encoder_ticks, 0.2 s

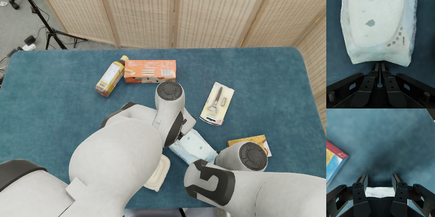R joints 15 10 -3 -163 30 175 66, 350 -211 24, 3 4 -100, -78 62 0, 46. L joints -40 31 10 -122 -17 151 67, 491 -33 25, -4 -4 -100, -79 62 0, 3. Camera 244 -17 867, 37 2 -93, 6 -100 0
2219,2166,2016,191,2385,4040,2798,46,1589,2403,2163,665,1852,3764,2808,3

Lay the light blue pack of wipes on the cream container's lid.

2237,2172,2005,203,2373,4035,2817,46,1578,2398,2164,657,1854,3769,2796,3
